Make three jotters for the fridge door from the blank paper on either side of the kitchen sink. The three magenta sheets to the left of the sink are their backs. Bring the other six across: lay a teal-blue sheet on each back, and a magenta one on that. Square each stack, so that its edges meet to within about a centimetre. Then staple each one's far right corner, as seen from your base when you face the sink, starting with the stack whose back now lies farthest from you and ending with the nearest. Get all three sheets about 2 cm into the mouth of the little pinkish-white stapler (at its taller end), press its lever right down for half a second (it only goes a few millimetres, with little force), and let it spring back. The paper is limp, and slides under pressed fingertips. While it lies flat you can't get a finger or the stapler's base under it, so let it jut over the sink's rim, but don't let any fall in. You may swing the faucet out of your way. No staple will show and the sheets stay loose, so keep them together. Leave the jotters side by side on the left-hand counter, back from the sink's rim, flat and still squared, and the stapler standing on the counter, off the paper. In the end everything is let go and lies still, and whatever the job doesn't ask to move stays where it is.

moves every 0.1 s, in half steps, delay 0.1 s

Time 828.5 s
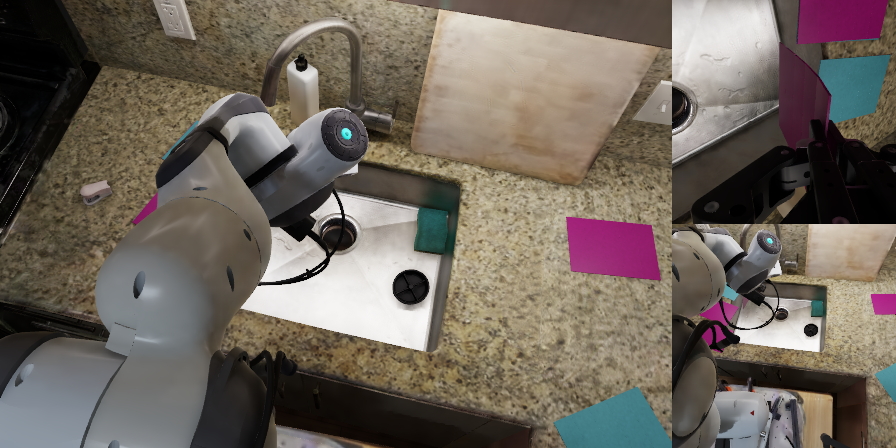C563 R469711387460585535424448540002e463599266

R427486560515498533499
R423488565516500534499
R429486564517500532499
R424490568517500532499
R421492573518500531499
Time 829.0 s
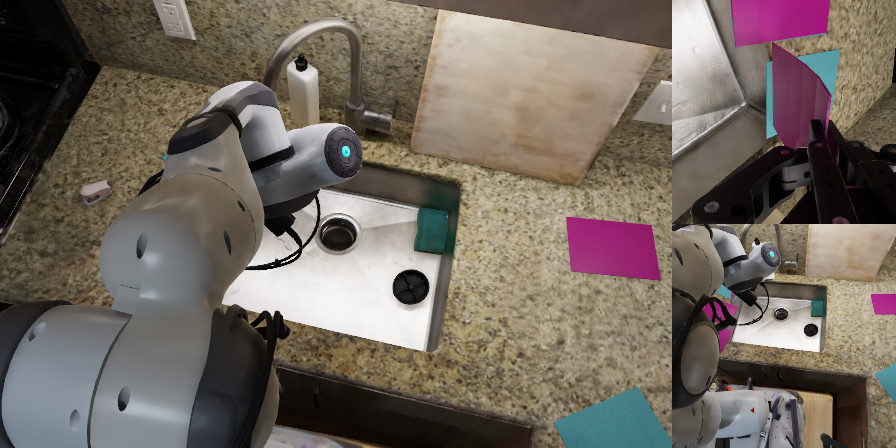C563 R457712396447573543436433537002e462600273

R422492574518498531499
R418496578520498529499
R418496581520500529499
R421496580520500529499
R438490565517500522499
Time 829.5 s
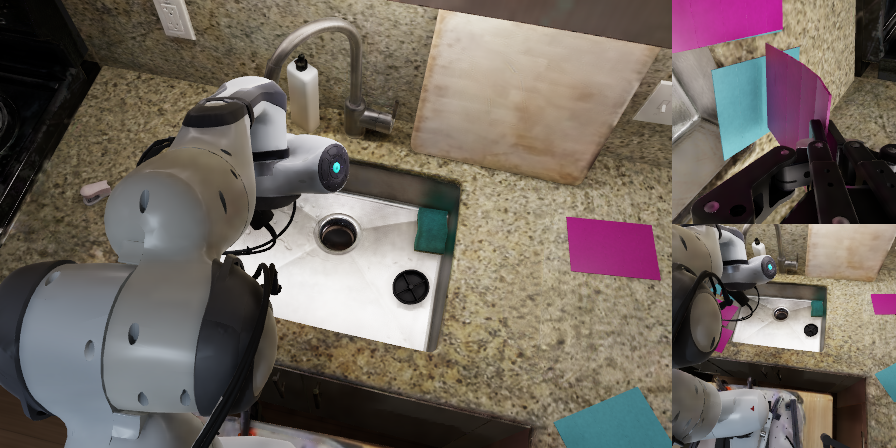C563 R445715405438560550449421533002e461602283

R446488558516498520499
R451482554514498519499
R453478551514500519499
R456476548515500517499
R459476543514500516499
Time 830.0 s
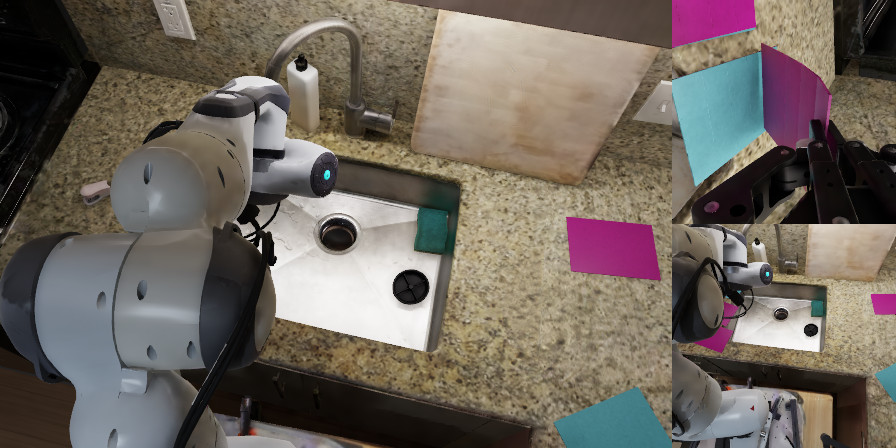C563 R438718412434552553456415529002e460605291

R463476540512498515499
R465476537513498513499
R468474536513498513499
R468474536513498513499
R470474533511498512499
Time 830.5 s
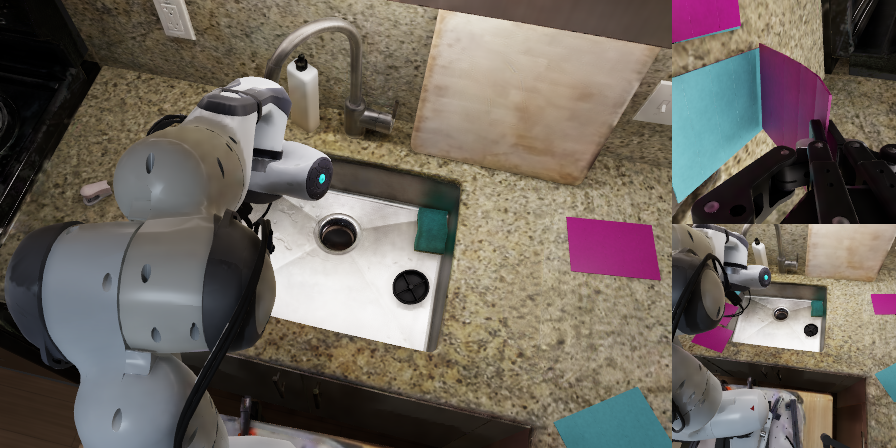C563 R434719415432548555460412527002e460607295

R475474529511498509499
R478472527509500508499
R481470523509500508499
R481468523509498508499
R482468522509498508499
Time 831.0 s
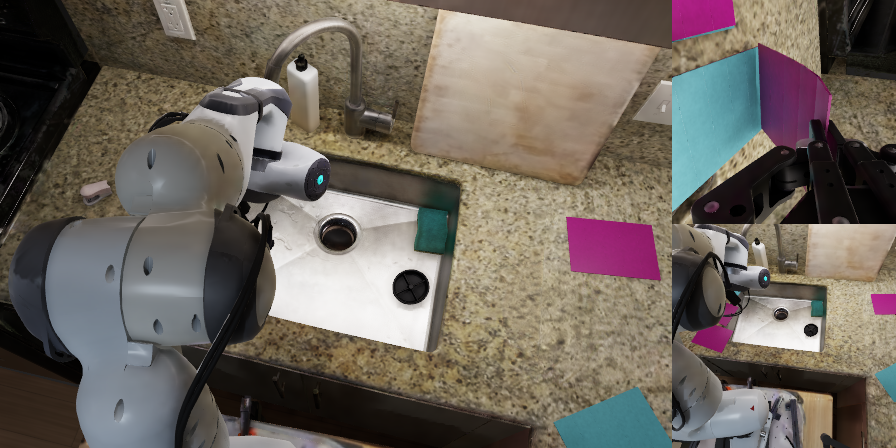C563 R433719416431546556462411526002e460608296

R484474518507498507499
R491484511505500503499
R497494505
hold
R503502499
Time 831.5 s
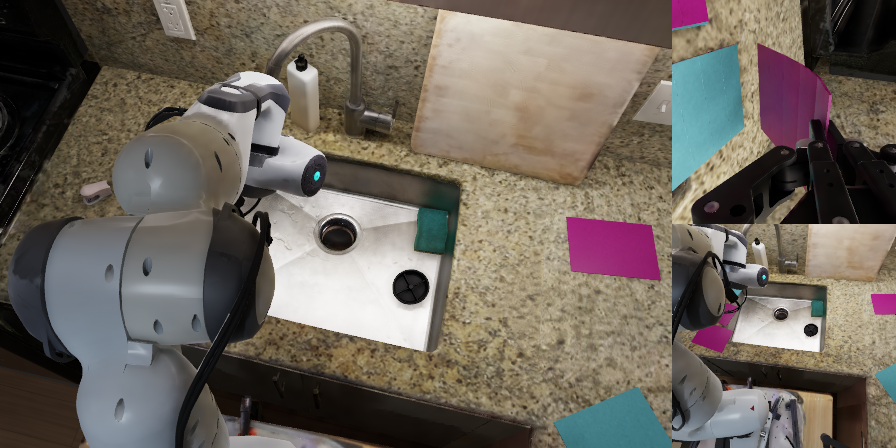C563 R430715419430542557464409523002e460608297

R506500499
R503500499
hold
hold
hold
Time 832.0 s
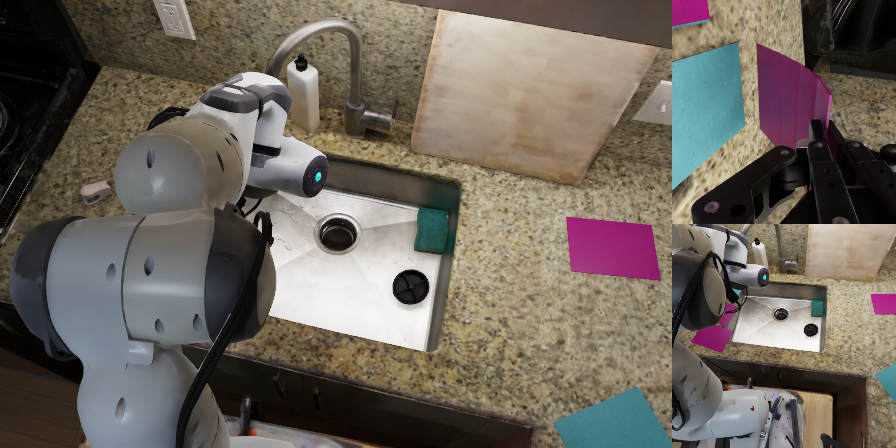C563 R431715419430542557464409523002e460608297

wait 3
R504514500
R506528502500498500499
R506538502
R505544503
R512540500
R519534496
R523528493
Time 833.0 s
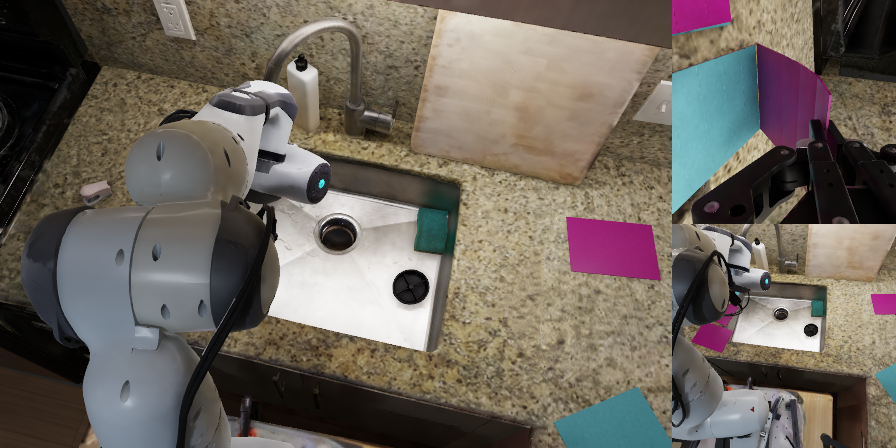C563 R432722418429542556464410523002e461610300

R524526492
R521526490
R517526487
R519530486
R518534483
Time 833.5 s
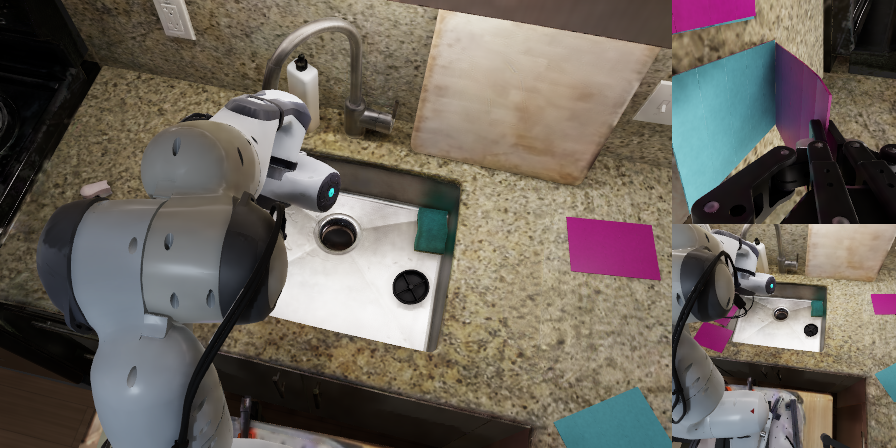C563 R436727417429542556464409522002e462612303

R518534483
R518532483
R517534485
R517536485
R515540484
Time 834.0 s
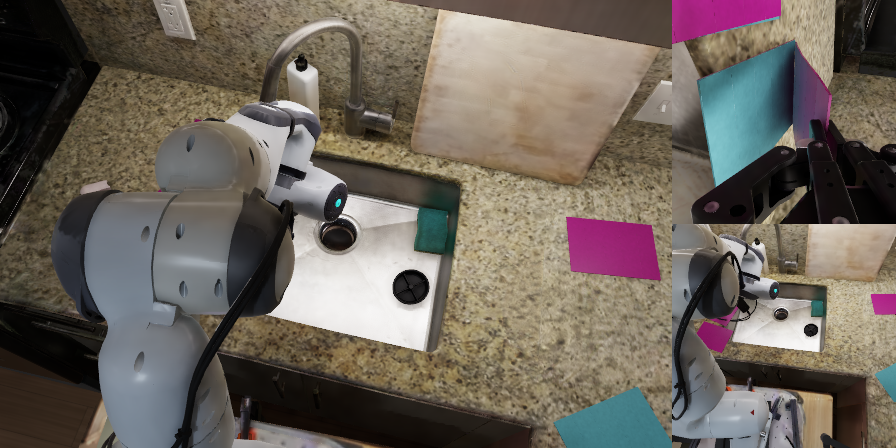C563 R439732416429542556464409522002e463614306

R512540484
R511536486
R507528488
R508524491
R507520493
